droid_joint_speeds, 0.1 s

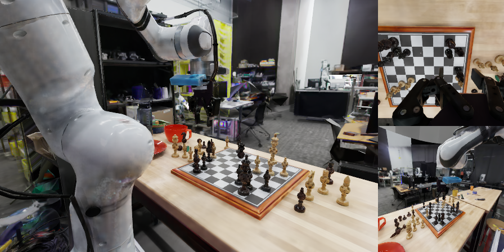R joints 9 -23 8 -140 3 120 14, 413 123 201, 2 0 -100, 0 100 0, 53. Camera -113 -379 365, 65 72 -23, 74 -67 -1

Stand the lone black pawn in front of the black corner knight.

[-0.01, 0.03, 0.01, 0.03, 0.00, -0.03, 0.05, 0.29]
